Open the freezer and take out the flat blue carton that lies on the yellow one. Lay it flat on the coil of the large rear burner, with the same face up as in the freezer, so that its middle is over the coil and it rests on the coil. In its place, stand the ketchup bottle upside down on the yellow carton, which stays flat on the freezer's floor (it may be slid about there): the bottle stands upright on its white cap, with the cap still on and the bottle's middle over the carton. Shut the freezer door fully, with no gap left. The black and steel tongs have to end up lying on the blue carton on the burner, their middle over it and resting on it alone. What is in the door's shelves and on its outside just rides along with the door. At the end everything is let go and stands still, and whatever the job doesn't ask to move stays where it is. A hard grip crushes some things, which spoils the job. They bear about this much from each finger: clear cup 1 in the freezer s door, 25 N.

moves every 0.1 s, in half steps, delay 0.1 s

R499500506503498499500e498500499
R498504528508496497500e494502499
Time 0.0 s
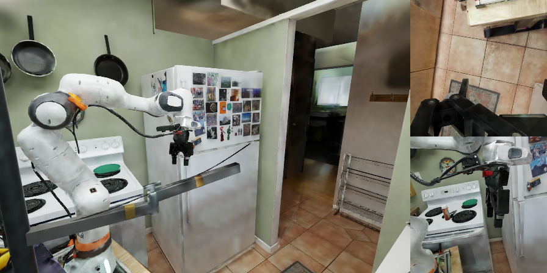C512 R472580454495596471432518571087e378513406

R497506558517492492500e486502498
R494510599528486487500e476504495
R486508630537482482500e464508492
R477504653544478476500e453510487
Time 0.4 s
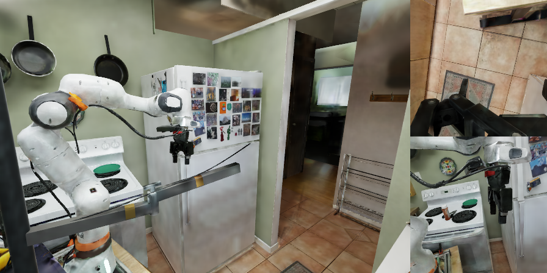C512 R472581463500598478430515570087e377513406

R470494665550478473500e441514484
R463484670556478469500e431518481
R457474668559480468500e425522481
R455466658560484466500e421524481
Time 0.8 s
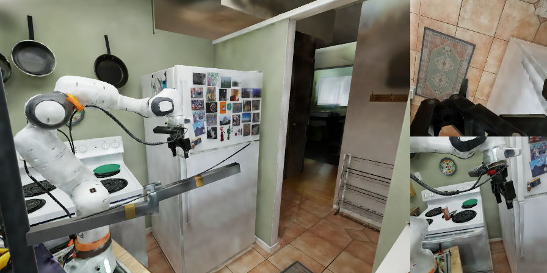C512 R469581490513599504424507564087e372514405

R457458643560486466500e420528482
R460454625556490464500e419530484
R465450603554494464500e421532485
R471448581550498464500e424532487
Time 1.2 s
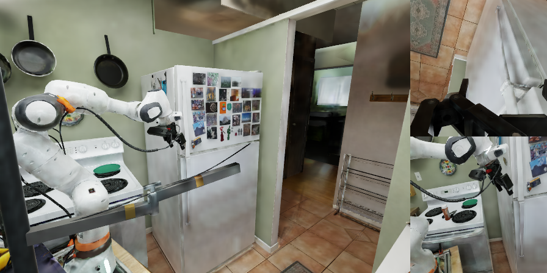C512 R462575515527590534420501560087e364516404

R477450560545500466500e428532489
R483454541539502468500e434532491
R489460524531504471500e442528493
R496468509524504476500e452526495
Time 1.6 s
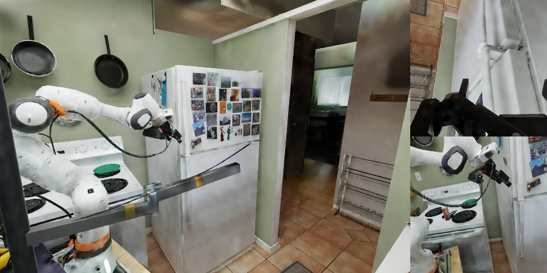C512 R457568527539575554420498560087e357519403

R500476500517504483500e461520497
R503484493510502489500e472514498
R506490492504502491500
R506492492502500492500
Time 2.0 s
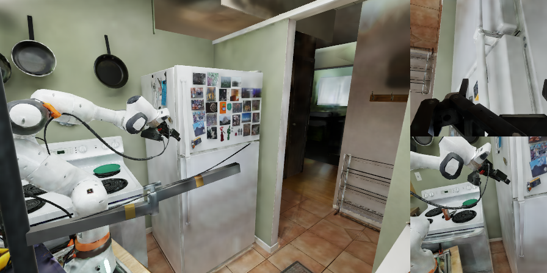C512 R456565529544567559421498561087e353521402

R505494494501500494500
R504494495501500494500
R503496495
R502498496
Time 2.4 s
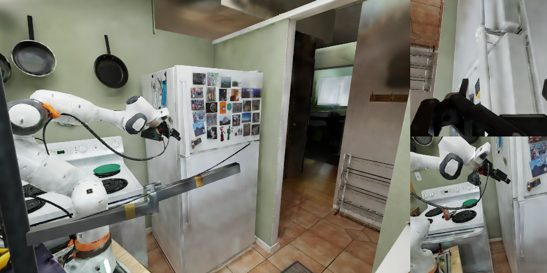C512 R457564528546566559421499561087e352522402

hold
hold
hold
hold
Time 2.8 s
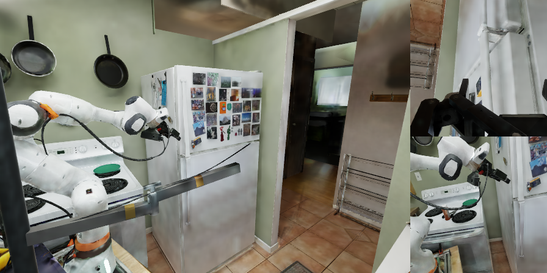C512 R457564528547566559421501562087e350523402

hold
R514510513502500501460
R528520524502500501460
R544530538499500502460
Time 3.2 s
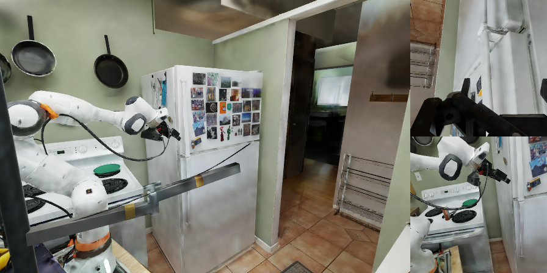C512 R457564528547565560421500562079e351522403

R555536548499500502467
R562532556498498504477
R564524561498498504486
R565516564
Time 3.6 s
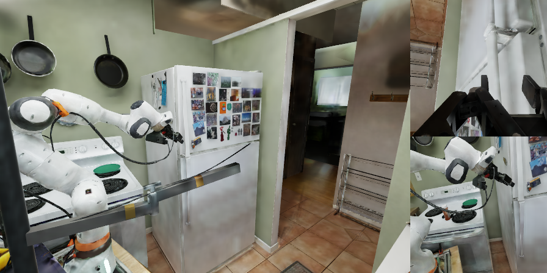C512 R464569531548565559422501562044e357519408

R565510564
R549504551
R532500539
R518498528
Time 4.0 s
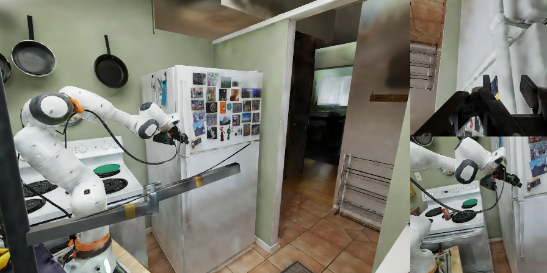C512 R471571537547566559422500563041e365515415

R510496522
R506498516500498500460
R504500511500500500460
R502502505502500501462
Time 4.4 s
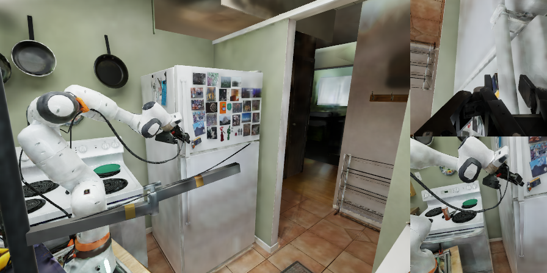C512 R473571539546566559421500561033e368514417

R502502501502502501471
R514502484502500501480
R526502472502498501483
R543502456502494501483
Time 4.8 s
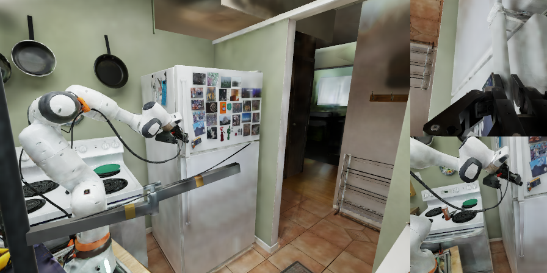C512 R472571541546566560420500560017e369514417

R558502437500490500483
R583502411500488500490
R608502387500488500490
R634502364499488497490
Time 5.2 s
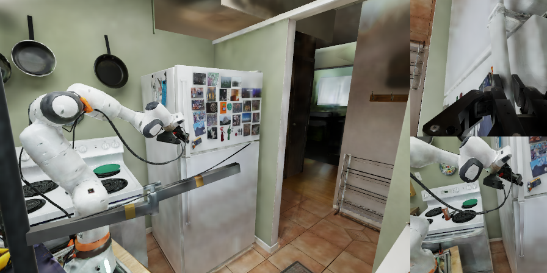C512 R473571539540566564416499554018e373513413

R655502347499488497490
R659502353501486498490
R637502385503480499483
R610502421503474504484
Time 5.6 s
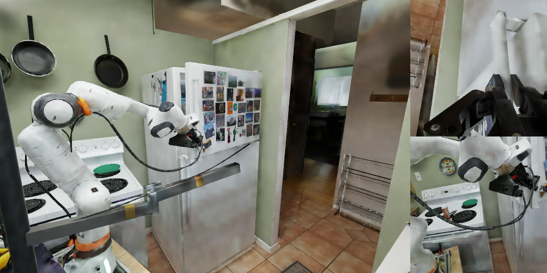C512 R495571516539566565413502550015e379512407

R594502440503472504485
R597502444503472504485
R601502444503472504490
R609502445503472504490
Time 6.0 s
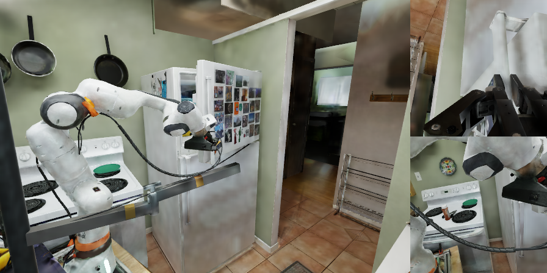C512 R512571503532566568409502541015e388512408

R614502445503472504490
R619502448503472504490
R622502451502472505490
R626502453503472504490
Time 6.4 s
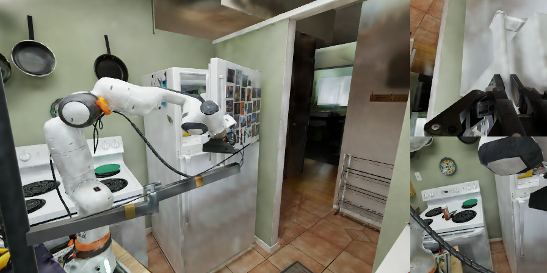C512 R529570493524566571405502530015e400512415

R629502456501470503490
R633500461501470503490
R637500462499470502490
R634502468499472502490
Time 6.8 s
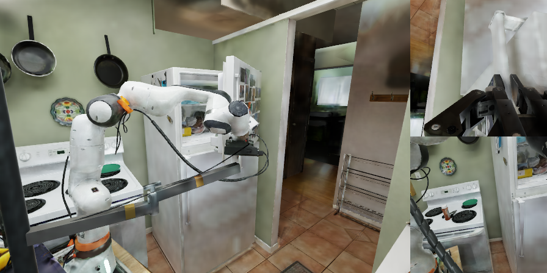C512 R547570485515565574402501520015e417517428

R630502472499472502490
R615502481499474502490
R601502487499476502490
R578502494497480501519
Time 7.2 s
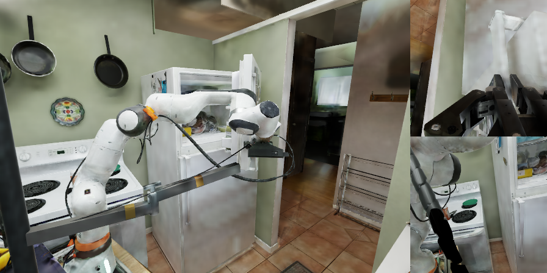C512 R565570479508565576401501510015e439530434

R561502497497482501519
R531494472489492504519
R506472450487500505510
R477446432484508506500
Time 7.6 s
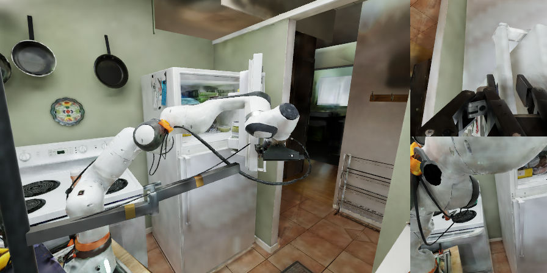C512 R575573474505567574400501505033e453542430

R457430418481514509500
R412422439486520516500
R372420462493524523500
R319422500504528535500
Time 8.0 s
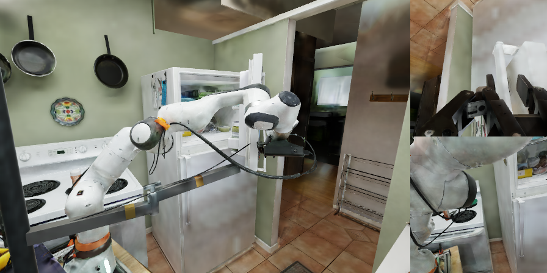C512 R573568461508575565401499513033e450539428

R282426528513532543500
R263434559521534550507
R254446582526536552507
R265464616532536555508
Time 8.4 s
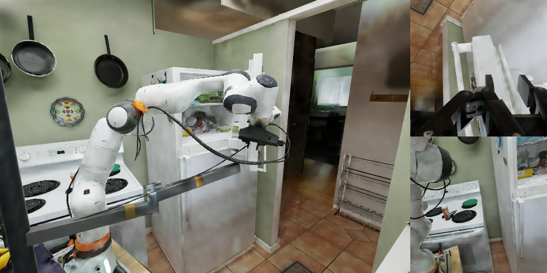C512 R551558462505578562406482530038e430523428

R277476641536534556500
R300490669537532557506
R321498681537532557500
R338504687537532557507
